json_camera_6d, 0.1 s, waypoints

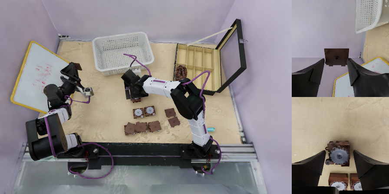R -58 -10 1075, -15 0 99, 98 -15 15, 70. L -350 -140 912, 43 -80 43, -4 46 89, 56. Camera 975, 4 -46 -89
{"right": {"position": [-0.058, -0.010, 1.075], "rotation": [-0.147, -0.989, -0.024, 0.978, -0.149, 0.148], "gripper": 0.070}, "left": {"position": [-0.350, -0.140, 0.912], "rotation": [0.903, 0.398, -0.159, -0.044, 0.455, 0.889], "gripper": 0.056}}

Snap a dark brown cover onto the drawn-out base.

{"right": {"position": [-0.035, -0.037, 1.023], "rotation": [-0.014, -0.998, -0.056, 0.930, -0.033, 0.366], "gripper": 0.078}, "left": {"position": [-0.340, -0.139, 0.912], "rotation": [0.906, 0.394, -0.154, -0.045, 0.452, 0.891], "gripper": 0.015}}
